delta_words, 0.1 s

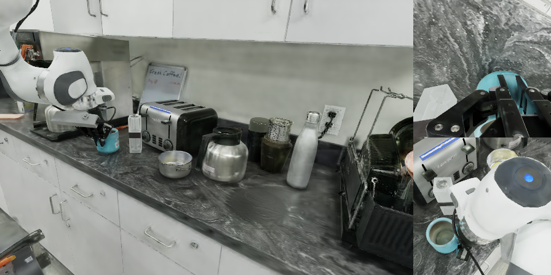R -382 335 760, 3 95 31, -100 1 7, 15. Camera 394, 3 35 94, 100 -8 0

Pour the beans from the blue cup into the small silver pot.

R left 1 down 1 near 2 tipaway 0 close 11
